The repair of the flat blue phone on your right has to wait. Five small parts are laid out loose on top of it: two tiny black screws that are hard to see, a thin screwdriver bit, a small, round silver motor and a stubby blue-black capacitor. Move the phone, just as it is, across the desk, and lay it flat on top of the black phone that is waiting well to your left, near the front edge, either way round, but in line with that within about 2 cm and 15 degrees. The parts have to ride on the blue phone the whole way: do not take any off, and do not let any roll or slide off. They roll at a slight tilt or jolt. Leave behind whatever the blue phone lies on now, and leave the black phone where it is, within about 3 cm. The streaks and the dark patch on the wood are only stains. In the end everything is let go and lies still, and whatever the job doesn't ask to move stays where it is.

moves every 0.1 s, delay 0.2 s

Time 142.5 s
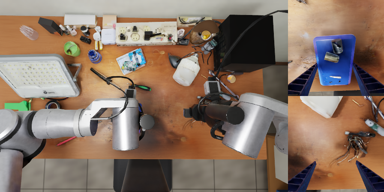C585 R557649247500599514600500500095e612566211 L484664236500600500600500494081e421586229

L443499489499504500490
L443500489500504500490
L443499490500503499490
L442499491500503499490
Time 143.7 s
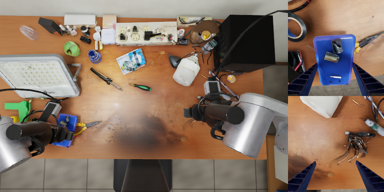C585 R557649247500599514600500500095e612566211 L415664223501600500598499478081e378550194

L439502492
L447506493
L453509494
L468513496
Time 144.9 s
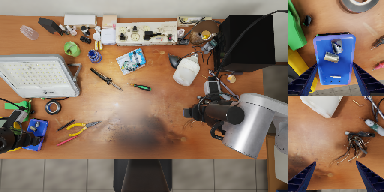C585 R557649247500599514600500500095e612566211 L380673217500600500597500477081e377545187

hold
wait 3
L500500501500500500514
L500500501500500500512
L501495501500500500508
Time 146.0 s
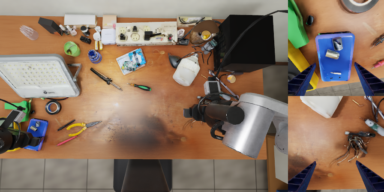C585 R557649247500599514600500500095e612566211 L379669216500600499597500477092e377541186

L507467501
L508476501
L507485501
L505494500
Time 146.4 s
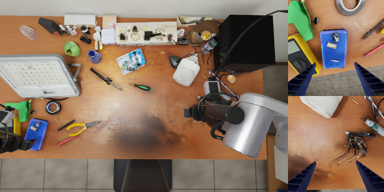C585 R557649247500599514600500500095e612566211 L380657217499600500597500477092e379532184

L502498501
hold
hold
hold
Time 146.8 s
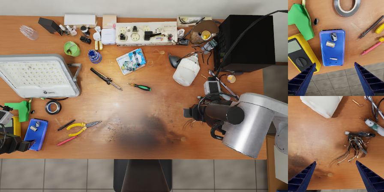C585 R557649247500599514600500500095e612566211 L381655217500600500597500477092e379529183

hold
hold
hold
hold
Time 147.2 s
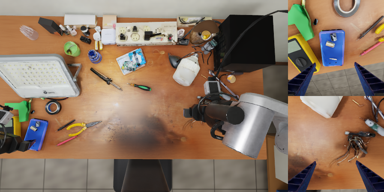C585 R557649247500599514600500500095e612566211 L382655217500600500597500477092e379529183

hold
hold
hold
hold
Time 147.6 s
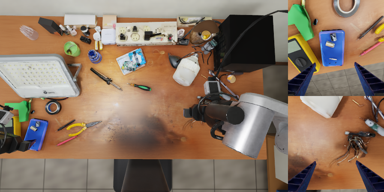C585 R557649247500599514600500500095e612566211 L382655217500600500597500477092e379529183

hold
hold
hold
hold
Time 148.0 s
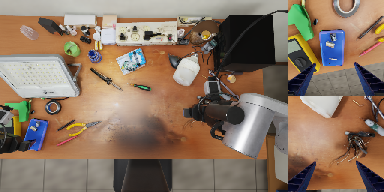C585 R557649247500599514600500500095e612566211 L382655217500600500597500477092e379529183

done
